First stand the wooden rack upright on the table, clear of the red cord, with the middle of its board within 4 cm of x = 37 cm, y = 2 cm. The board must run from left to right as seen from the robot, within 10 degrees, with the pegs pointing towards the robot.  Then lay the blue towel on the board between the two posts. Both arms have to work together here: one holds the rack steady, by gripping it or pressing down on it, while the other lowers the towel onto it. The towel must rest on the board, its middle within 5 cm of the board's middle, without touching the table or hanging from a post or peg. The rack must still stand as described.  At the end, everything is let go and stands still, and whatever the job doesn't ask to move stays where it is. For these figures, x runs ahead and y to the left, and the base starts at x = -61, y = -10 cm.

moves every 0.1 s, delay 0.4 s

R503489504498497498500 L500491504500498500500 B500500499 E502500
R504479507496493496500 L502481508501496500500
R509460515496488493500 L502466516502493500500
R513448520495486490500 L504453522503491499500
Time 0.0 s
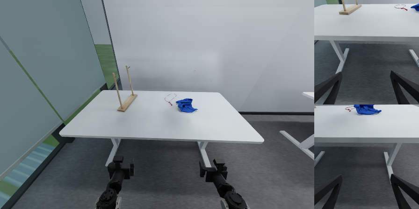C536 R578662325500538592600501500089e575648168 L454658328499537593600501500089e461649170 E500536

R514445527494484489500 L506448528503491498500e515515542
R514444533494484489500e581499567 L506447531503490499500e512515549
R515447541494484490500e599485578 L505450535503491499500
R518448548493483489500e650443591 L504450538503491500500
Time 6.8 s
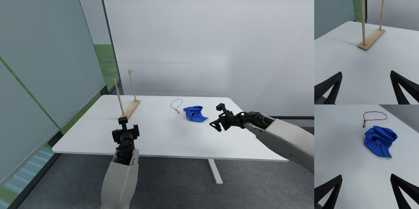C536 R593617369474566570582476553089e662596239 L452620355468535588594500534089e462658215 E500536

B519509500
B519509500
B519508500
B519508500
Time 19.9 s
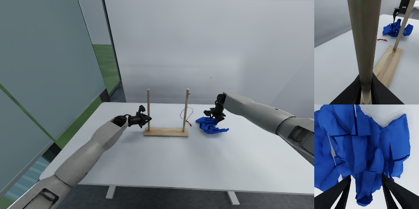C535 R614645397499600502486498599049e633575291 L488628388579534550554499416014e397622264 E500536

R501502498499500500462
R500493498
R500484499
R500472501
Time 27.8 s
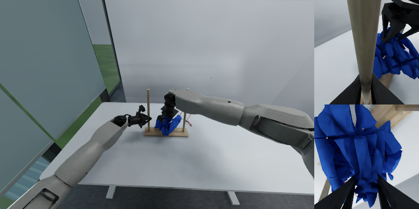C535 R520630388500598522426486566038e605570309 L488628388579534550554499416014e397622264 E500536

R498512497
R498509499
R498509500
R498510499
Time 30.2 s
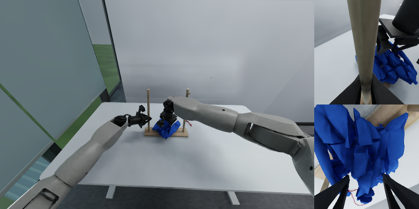C535 R519640388500598522425486565069e603578308 L488628388579534550554499416014e397622264 E500536

hold
hold
R500490498 L500500500500500500531
R500480496 L500500500500500500531
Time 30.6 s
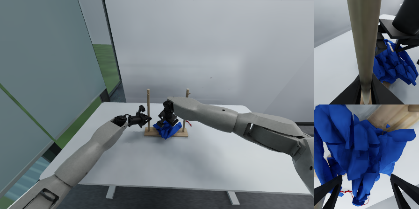C535 R519640388501598522425486565088e603578308 L488628388579534550554499416014e397622264 E500536

R500469493 L494498496500500500540
R500461493 L488495493500500500525
R502466495 L488496492500500500513
R501472493 L482494491500500501521
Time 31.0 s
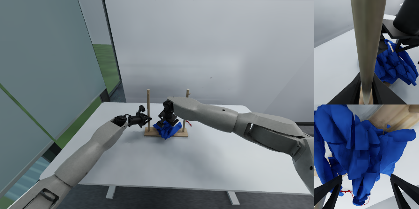C535 R518639386501598520425487565088e603577308 L488628388579534550554499416038e397622263 E500536

R499477491 L482494489500500501518
R499480490 L483494488500500500511
R500483493 L485496491
R501487495 L489498492
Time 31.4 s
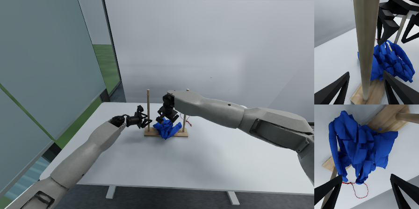C535 R518626384500598522425486565088e605573308 L485626386579534550554499416065e394621262 E500536

R501488496e506483501 L492498493500500501510
R501490496e505482501 L493497494500500501510
R501488499 L493497495500500500506
R500487500 L492498495
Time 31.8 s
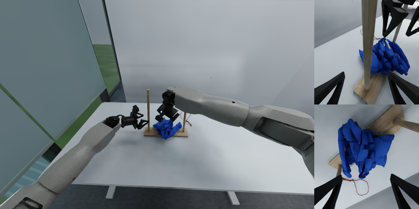C535 R517620380501598521425487564088e606569308 L479624383579534551554499416079e390619258 E500536

R501492498 L493499495
R501493496 L493498495
R502495498e504489500 L496498497
R502497499e503490500 L497498498
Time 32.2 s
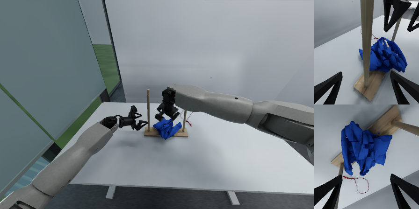C535 R516616378501598521425486565088e607565309 L477623381579534551554499416088e387618256 E500536

R502495503
R501495503
R501499501
hold
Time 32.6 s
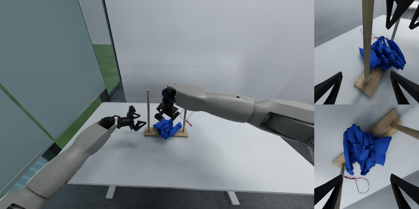C535 R516615376501598520425487565088e608563309 L475622380579534551554499416088e386617255 E500536

hold
hold
hold
hold
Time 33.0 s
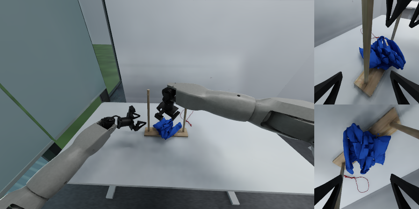C535 R516614377501598521425487565088e608562309 L475622380579534551554499416088e386617254 E500536

hold
hold
hold
hold
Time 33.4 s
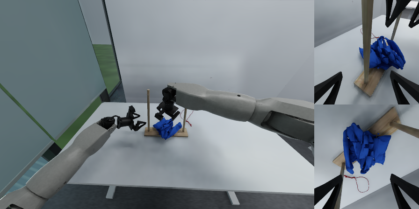C535 R516614377501598521425486565088e608562309 L474622380579534551554499416088e385617254 E500536

hold
hold
hold
hold
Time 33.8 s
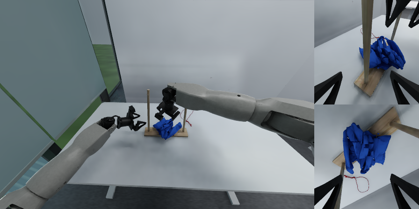C535 R516614377501598521425486565088e608562309 L474622380579534551554499416088e385617254 E500536

hold
hold
hold
hold
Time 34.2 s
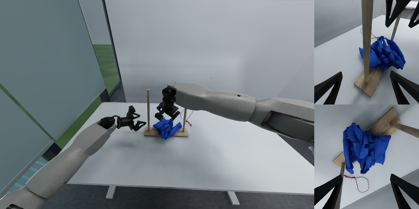C535 R516614377501598521425486565088e608562309 L474622379579534551554499416088e385617254 E500536

done
